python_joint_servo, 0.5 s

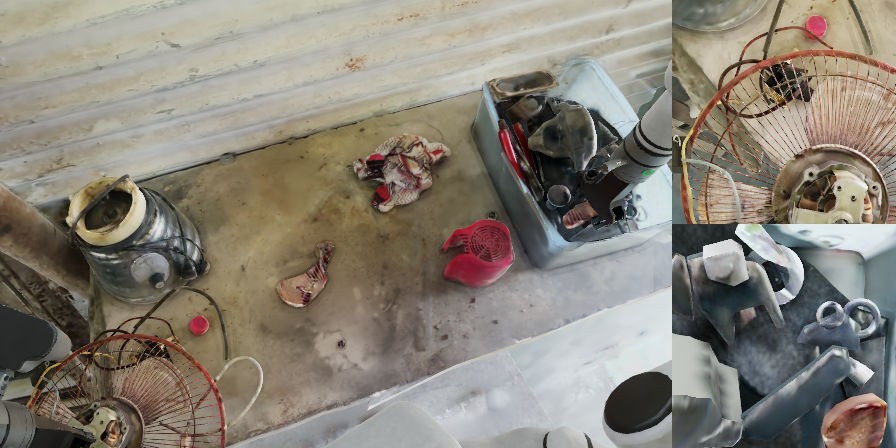R joints 26 27 -122 -76 -67 -84 271, 257 -479 146, 0 0 -100, -100 9 0, 32. L joints -49 -38 103 98 70 105 -176, 268 304 208, 1 -1 -100, -71 -71 0, 8. Camera 106 39 864, 39 -19 -90, -44 -90 0
right.servo_j([0.459, 0.464, -2.138, -1.330, -1.171, -1.464, 4.734])
right.gripper.move(0.032)
left.servo_j([-0.848, -0.656, 1.804, 1.717, 1.222, 1.839, -3.079])
left.gripper.move(0.008)

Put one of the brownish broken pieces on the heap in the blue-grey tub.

right.servo_j([0.445, 0.486, -2.149, -1.346, -1.190, -1.433, 4.742])
right.gripper.move(0.000)
left.gripper.move(0.000)
